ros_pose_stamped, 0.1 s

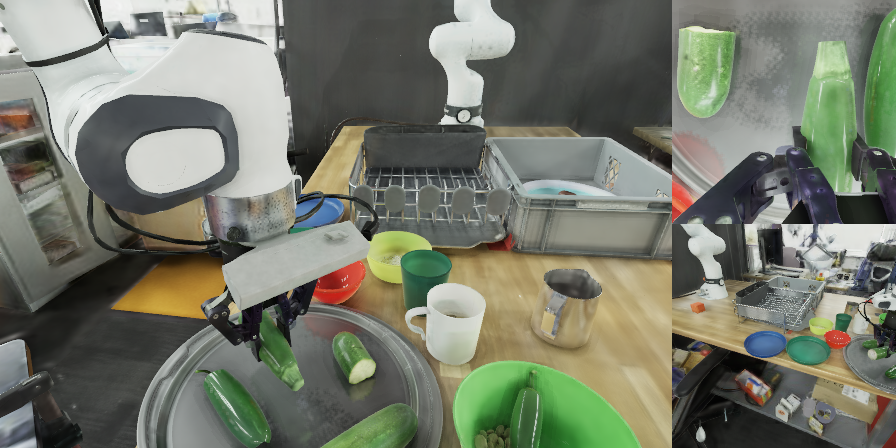R 439 -17 58, -2 0 -100, -100 8 2, 33. Camera 291 -353 408, 54 70 -46, 77 -63 -5
pose: {position: {x: 0.4395, y: -0.0167, z: 0.0581}, orientation: {x: 0.678, y: -0.735, z: -0.004, w: 0.007}}
gripper: {position: 0.0326}

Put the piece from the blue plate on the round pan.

pose: {position: {x: 0.4521, y: -0.0154, z: 0.0244}, orientation: {x: 0.685, y: -0.728, z: 0.000, w: -0.001}}
gripper: {position: 0.0101}
